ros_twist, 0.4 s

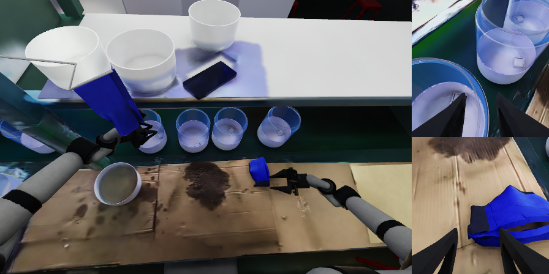R 343 -309 66, 11 81 -58, 99 -13 1, 44. L 541 197 193, 50 -65 -57, -79 -61 0, 33. Camera 183 22 778, 48 -6 -87, -4 -100 5

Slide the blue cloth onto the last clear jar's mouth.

right_twist: {linear: {x: -0.001, y: -0.007, z: 0.069}, angular: {x: -0.05, y: 0.01, z: 0.01}}
right_gripper: {position: 0.045}
left_twist: {linear: {x: -0.018, y: 0.013, z: 0.031}, angular: {x: -0.17, y: -0.14, z: -0.01}}
left_gripper: {position: 0.034}
